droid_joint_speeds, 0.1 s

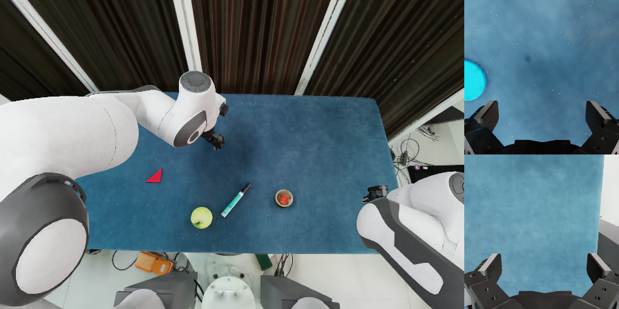R joints -12 -20 -17 -167 -10 147 24, 301 -401 132, 0 0 -100, -100 -3 0, 85. L joints 11 25 -26 -123 22 143 -48, 543 101 78, 0 4 -100, -48 -88 -3, 85. Camera 189 -6 869, 36 1 -93, 4 -100 0

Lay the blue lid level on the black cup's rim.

[0.00, 0.00, 0.00, 0.00, 0.00, 0.00, 0.00, 0.00, 0.12, 0.30, 0.21, 0.32, 0.03, 0.00, 0.31, 0.00]
